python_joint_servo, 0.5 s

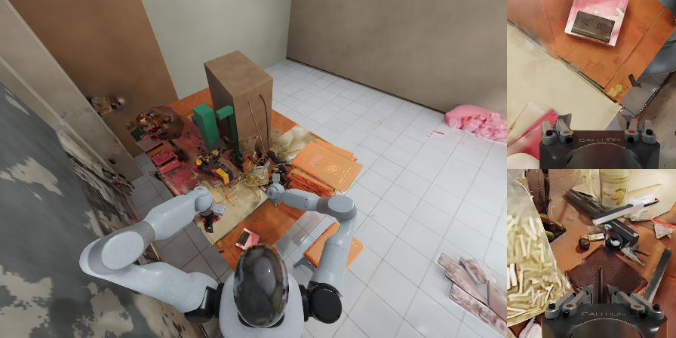R joints -142 -65 93 84 136 -1 54, 706 -99 8, 71 -8 -70, -11 -99 0, 20. L joints 71 59 -39 -120 -60 14 55, 337 251 123, 0 -1 -100, -99 17 0, 69. Camera -49 -1 1111, 62 4 -79, 3 -100 -3
right.servo_j([-2.481, -1.130, 1.630, 1.473, 2.376, -0.009, 0.938])
right.gripper.move(0.020)
left.servo_j([1.242, 1.022, -0.687, -2.093, -1.050, 0.250, 0.962])
left.gripper.move(0.069)

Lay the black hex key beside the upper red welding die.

right.servo_j([-2.479, -1.131, 1.630, 1.471, 2.380, -0.012, 0.938])
right.gripper.move(0.000)
left.gripper.move(0.070)
